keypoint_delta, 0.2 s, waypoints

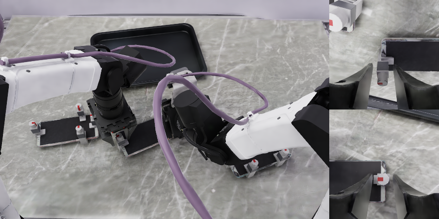R 22 666 436, -39 50 78, 90 0 44, 36. L -112 660 375, -8 99 14, 90 0 44, 35. Camera 711, 0 82 57, 100 0 0

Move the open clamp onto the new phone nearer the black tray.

R500500500532500516468500484 L500500500469500485531500515
